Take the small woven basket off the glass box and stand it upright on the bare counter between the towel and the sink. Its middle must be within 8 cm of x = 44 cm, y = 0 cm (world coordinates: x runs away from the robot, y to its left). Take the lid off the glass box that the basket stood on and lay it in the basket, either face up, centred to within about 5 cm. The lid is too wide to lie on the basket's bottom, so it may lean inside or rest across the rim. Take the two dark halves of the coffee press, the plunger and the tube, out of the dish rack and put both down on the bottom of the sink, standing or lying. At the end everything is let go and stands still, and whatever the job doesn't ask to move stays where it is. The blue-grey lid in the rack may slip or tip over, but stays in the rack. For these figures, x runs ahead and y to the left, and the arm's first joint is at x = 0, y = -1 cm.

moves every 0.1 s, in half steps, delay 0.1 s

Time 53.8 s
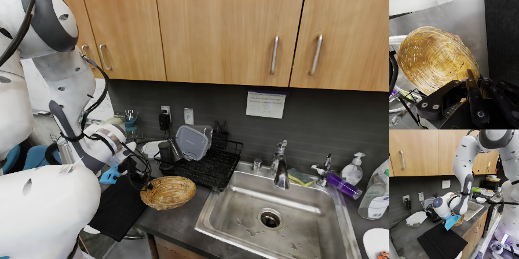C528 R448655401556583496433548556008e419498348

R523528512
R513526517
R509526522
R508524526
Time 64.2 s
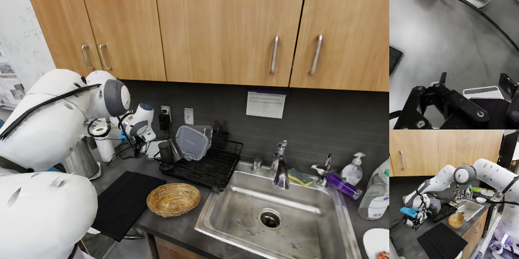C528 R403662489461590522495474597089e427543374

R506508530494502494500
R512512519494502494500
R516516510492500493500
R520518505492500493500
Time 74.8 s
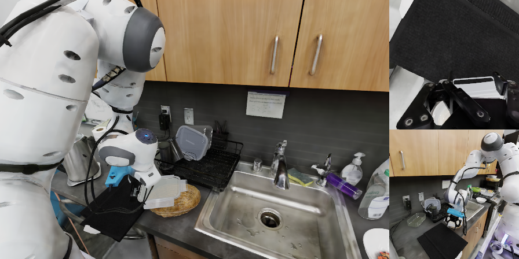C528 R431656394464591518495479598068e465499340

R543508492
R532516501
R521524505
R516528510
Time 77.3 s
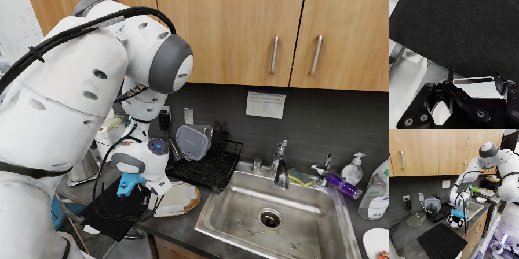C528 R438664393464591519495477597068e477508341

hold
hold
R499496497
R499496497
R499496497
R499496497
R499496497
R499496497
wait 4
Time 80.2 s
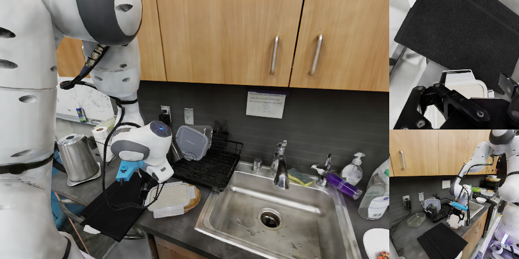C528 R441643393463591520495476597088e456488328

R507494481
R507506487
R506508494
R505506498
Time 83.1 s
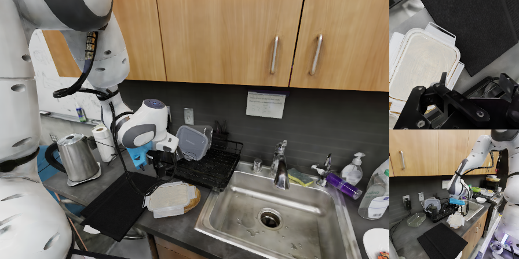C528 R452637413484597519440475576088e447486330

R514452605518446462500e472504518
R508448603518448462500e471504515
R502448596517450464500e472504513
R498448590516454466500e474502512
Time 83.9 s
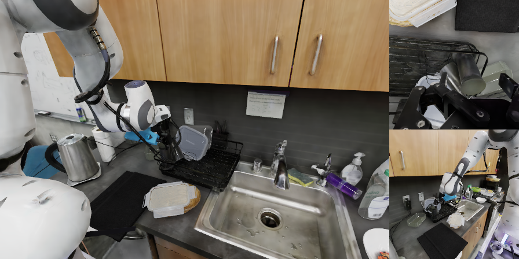C528 R453622439506594534404497527088e440487334

R494476534507488487500e490502503
R499486521505496493500e495500502
R500492513
R501494509
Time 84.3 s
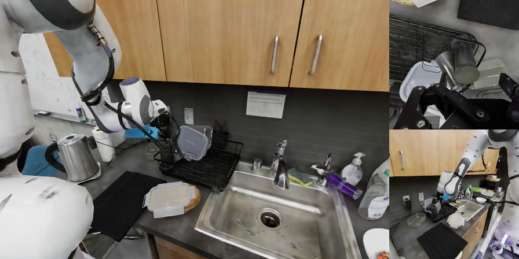C528 R452620442509593536402501521088e439487334

R500494506
R499494508
R498494506
R499496504
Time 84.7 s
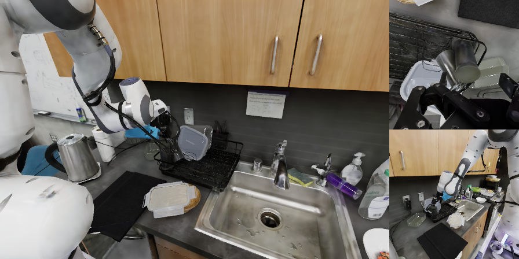C528 R452619443509593536403501523088e438487334

hold
hold
hold
hold
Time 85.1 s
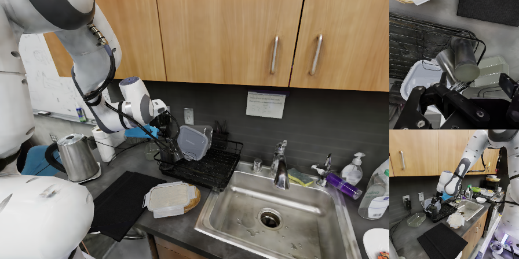C528 R453620443509593536403500524088e439489336

R504526512
R507548524
R510564533
R508562532
R507556534
R506546532
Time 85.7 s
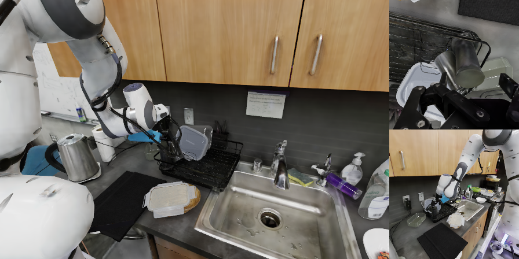C528 R454628446509593536403500524088e439492342

R506536530
R506528525
R505522521
R504518518
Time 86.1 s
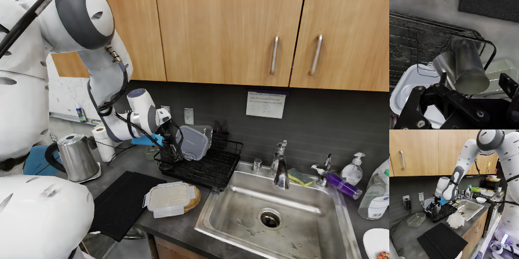C528 R454633450509593536403500524088e440496347

R504514514
R504514514
R504514514
R504512512
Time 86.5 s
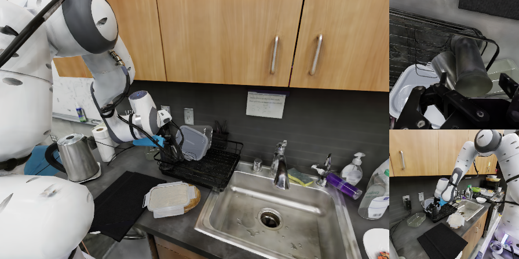C528 R455635451509593536403501523088e440498349

R503510510
R502506507
R502502505
hold
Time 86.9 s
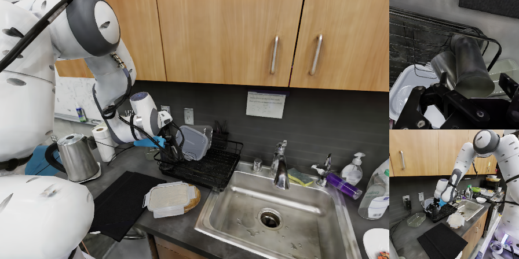C528 R455636452509593536403501523088e440499350

hold
hold
hold
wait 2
R500500500499500502460
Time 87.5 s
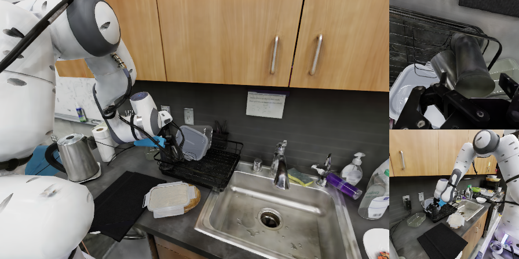C528 R455636452509593536403501524088e440499350

R500500500499500502460
R501500498499500502460
R501500498499500502460
R498500499499498502460
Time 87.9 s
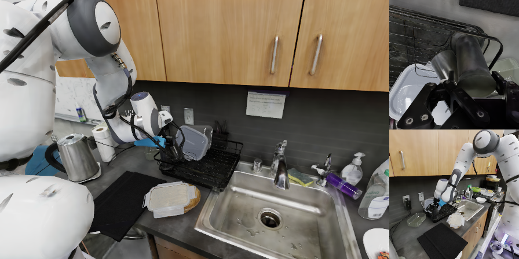C528 R456636452509593536403500524059e440499350

R496500499500498500460
R495490496500498500460
R496480494500498500460
R496470494
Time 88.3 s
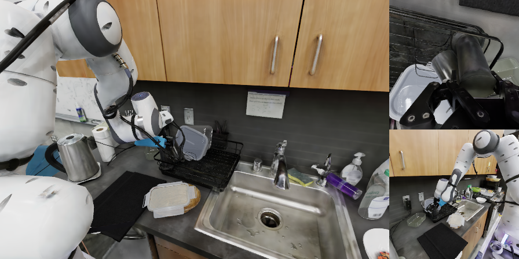C528 R456636452509593536403500524059e441499350

R496458494
R496448494
R496442492
R501442485
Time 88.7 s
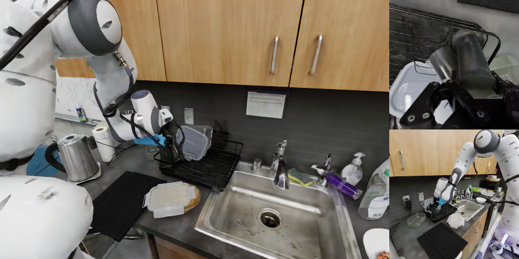C528 R455632454508592538403499524059e441498348

R504444482
R504450478
R504452478
R504454482
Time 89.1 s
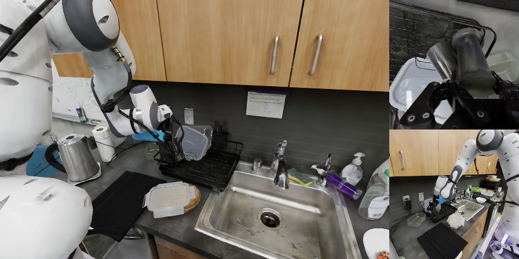C528 R455629454508593536403499524059e442496346

R503454484
R503454484
R503454486
R503454486
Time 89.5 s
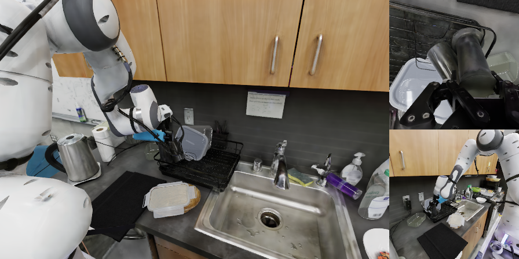C528 R455629453508593535403500524059e442495345

R502456488
R503458492
R501466498
R499478504
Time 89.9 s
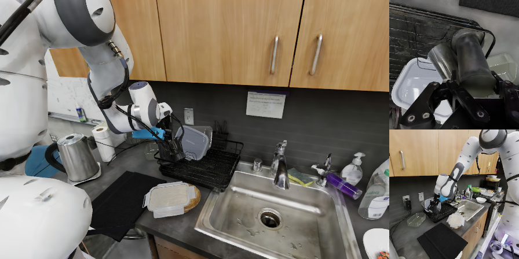C528 R456624451509593536403500523059e441493342

R497490508
R497502508
R497508509
R497508509
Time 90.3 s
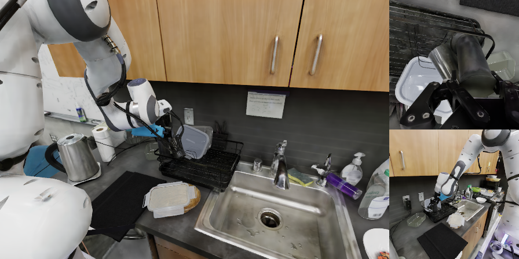C528 R456623450509593536403500524059e441491340

R497484509
R497462509
R504440495
R511422481500502500490
R526428452501506498490
R535444425501508498490
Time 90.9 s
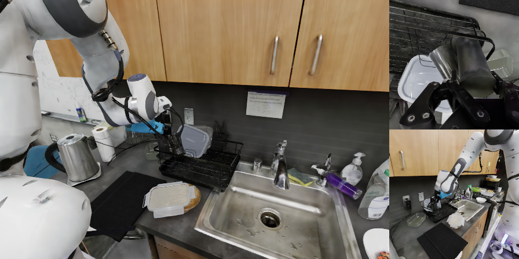C528 R458613450509592538403499525059e441487334

R539472401498508499490
R543500386494508500490
R546514383494508500490
R545518384494508500490
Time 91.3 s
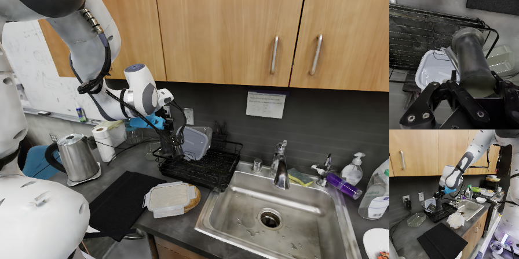C528 R464608437511592537404500529059e440482323

R546520389496510501490
R551516393497510501490
R553516398497510501490
R558518402498512499490
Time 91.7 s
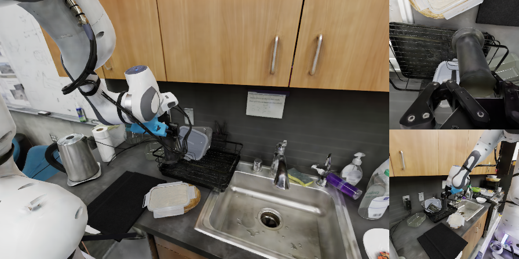C528 R470608425512592536406499533059e439480315

R563520406498514499490
R564522408498514499490
R569526412498514499490
R574530418497516501490
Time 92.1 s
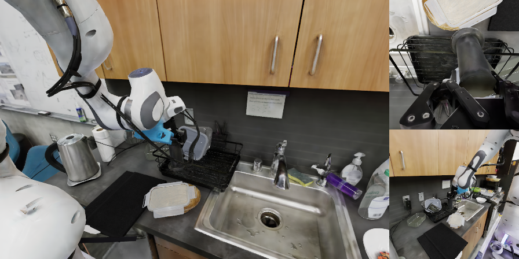C528 R480608412516592535409500541059e439478309

R575532420497516501490
R579536428497518501490
R580538435498518499490
R581540440496518499490
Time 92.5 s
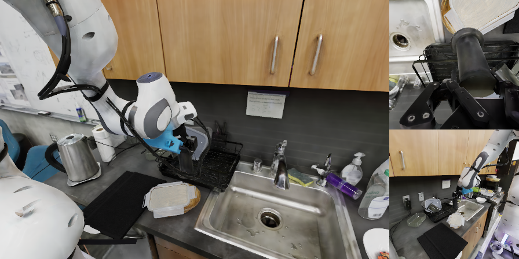C528 R492611402519592534413499550059e441478306

R584544443496518501490
R586550443496518501490
R589554447496518501490
R590562449496518499490
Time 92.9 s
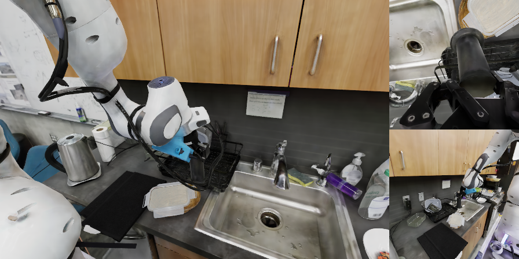C528 R502612395521592532418499557059e443478307

R589566451496518499490
R591568454496518501490
R591572458496518501490
R592574462496516501490
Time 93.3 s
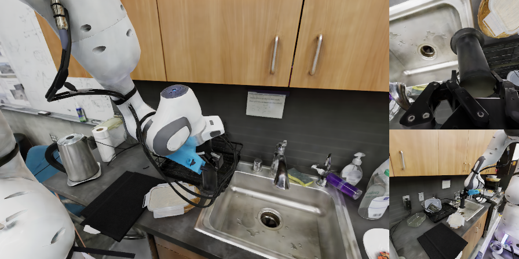C528 R515618386525592530425499566059e448480311

R590576466496516501490
R587582469497516503490
R586586473497516503490
R583588474497516503490
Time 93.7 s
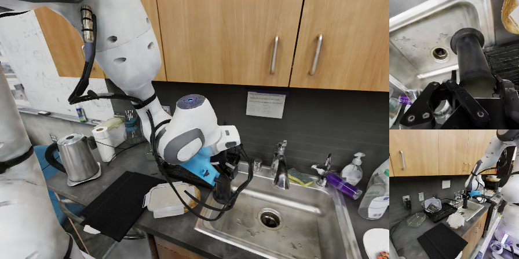C528 R526623381528592527430500572059e455483315

R583592476497516501490
R583596476497514501490
R581600476497514501490
R581604474497514501490
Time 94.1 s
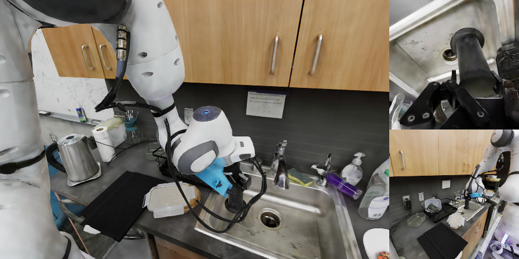C528 R537631377530592525437500577059e465488319

R581606474497514501490
R581608476497512501490
R581608476497512501490
R581610474497512501490
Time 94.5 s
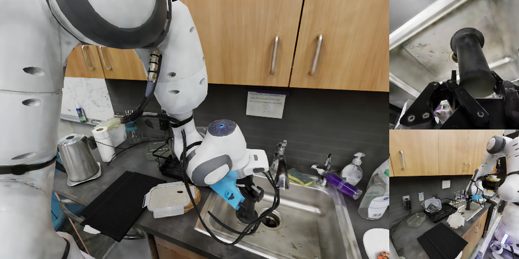C528 R547641373531592522443500582059e475495322

R580610473497512501490
R580610471497512501490
R578612470497512501490
R578612470497512501490
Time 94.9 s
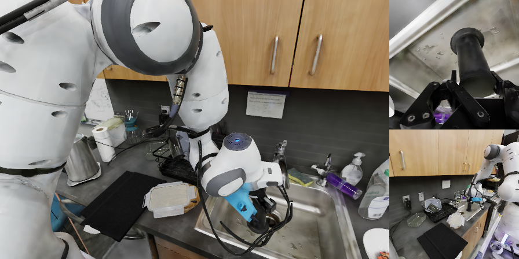C528 R558650369532593520448499586059e485504324

R576614470497512501490
R569614472498510499490
R552598478498508499490
R538598484
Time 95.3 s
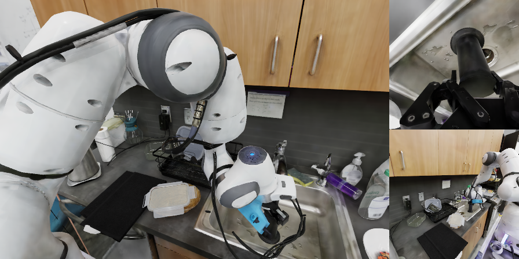C528 R568661365533593518453499589059e493514325

R526594488497504501490
R521590488
R517586487
R514572486
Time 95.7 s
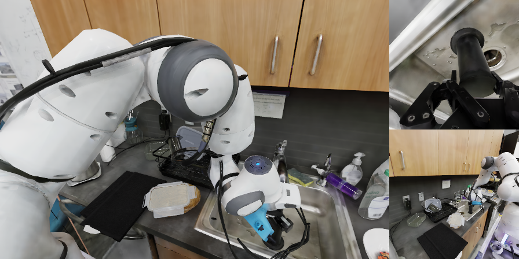C528 R571667365533593518454499589059e496519326

R509568486
R505564487
R502564488
R500564489
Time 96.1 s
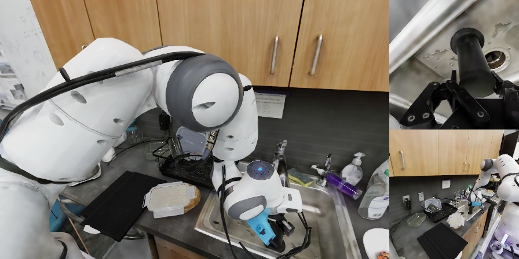C528 R572670365533593517455499589059e498523326

R500566489
R500566489
R500562489
R500554487
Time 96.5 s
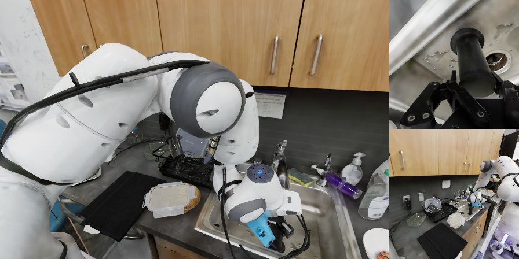C528 R572673365533593517455500589059e499525327

R498548487
R498544487
R496544488
R496544488
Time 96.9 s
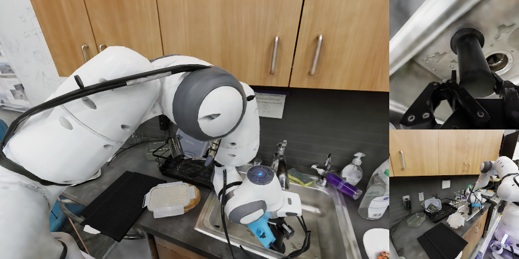C528 R572674365533593517455500589059e500527327

R496540488
R496530492
R499516497
R501504503
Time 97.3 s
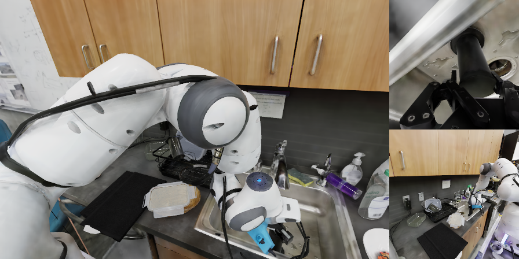C528 R572680363533593517455500589059e501530327

R503494503
R499494502
R497496501
R496496499
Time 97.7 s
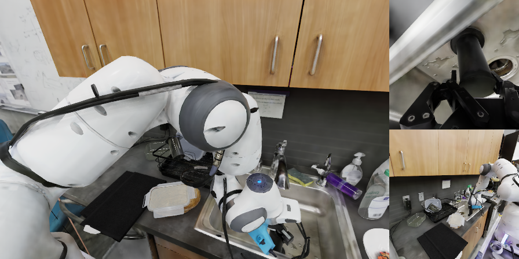C528 R572680363533593517455500589059e501531327

R494496498
R494496498
R494496498
R494496498
R494496498
R494496498
R494496498
R496496499
R496496499
R496496499
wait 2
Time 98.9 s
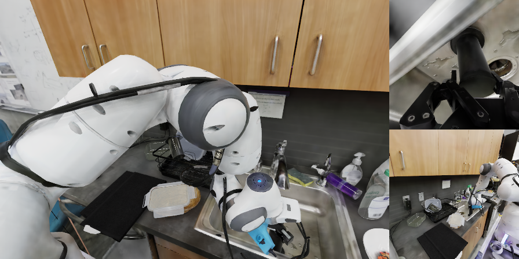C528 R572679363533593517455500589059e501530327

hold
hold
hold
R502502501501502498530
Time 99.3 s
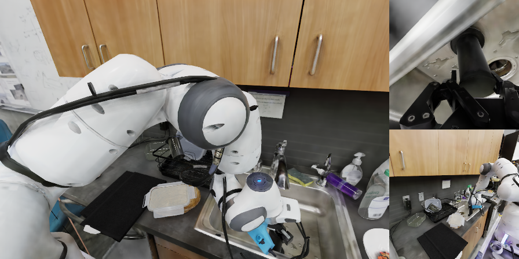C528 R572679363533593517455500589059e501530327

R502502501501502498530
R502502501501502498530
R502502501501502498522
R487462493501502498513
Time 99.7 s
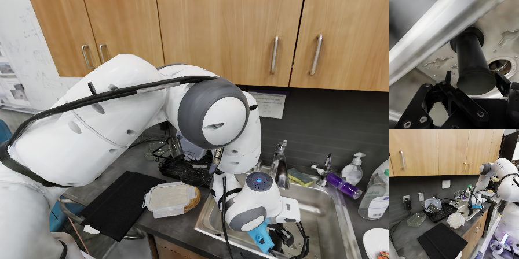C528 R571679363533593517455500589086e500528327

R473422486501502498505
R458384487
R445358489
R433348497
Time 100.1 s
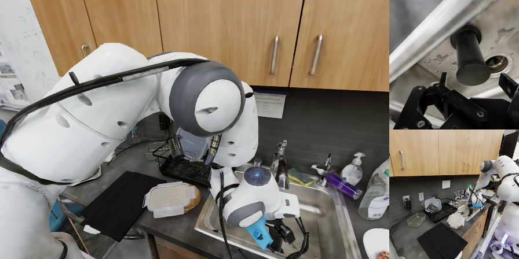C528 R568665363535592517455500589088e494518326

R423348500
R418352505
R418356505
R420358505
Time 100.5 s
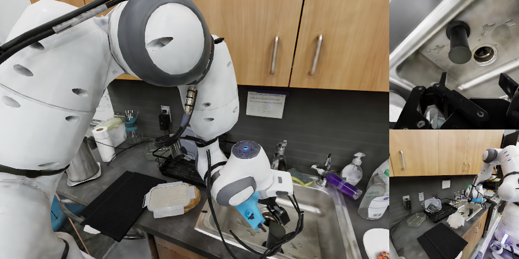C528 R561647365535592517455501589088e482502325

R421358506
R437392503
R451426500
R470464496
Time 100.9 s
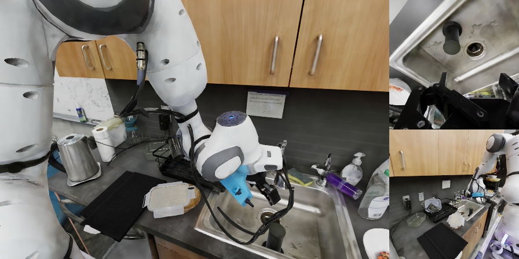C528 R551628367535592517455500589088e466489322

R486490491
R496502492
R499506496
R500504500
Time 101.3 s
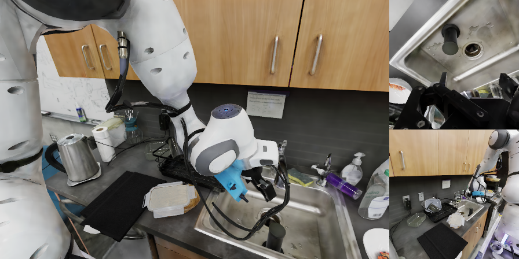C528 R550627366534592517456500590088e463487320

R501504503
R501502503
R503502503
R504502501
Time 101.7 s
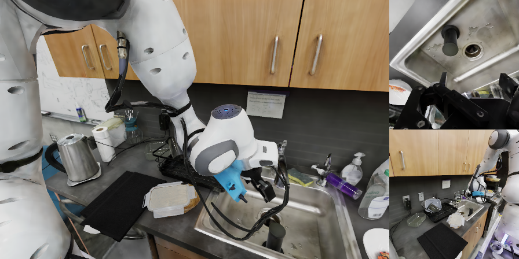C528 R550627366534593517457500590088e463487320

R506500502
R506500502
R506500502
R504502501
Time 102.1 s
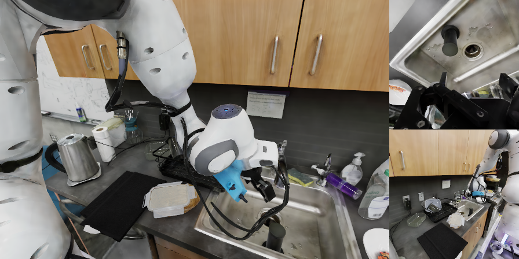C528 R550627366534593517456500590088e463487320

hold
hold
hold
hold
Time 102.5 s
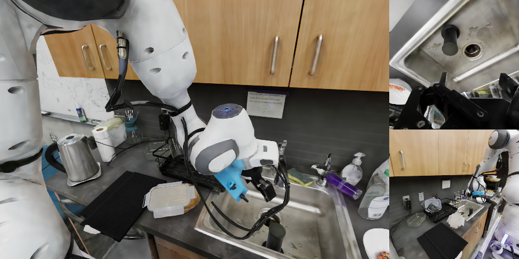C528 R550627366534593516456500590088e463487320

hold
hold
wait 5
R498498506500496500500e501500498
R490498518497486501500e498498499
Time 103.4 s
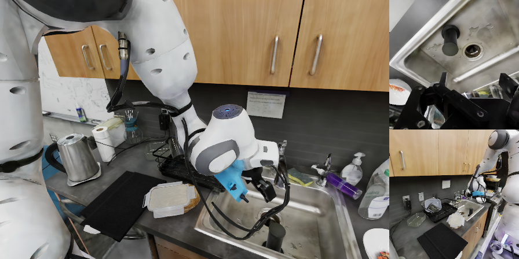C528 R550627367534593517455501589088e463487321

R477498536494472500500e493498502
R459498556490456499500e488496504
R442498573485442499500e483496507
R424496590482426498500e476494508
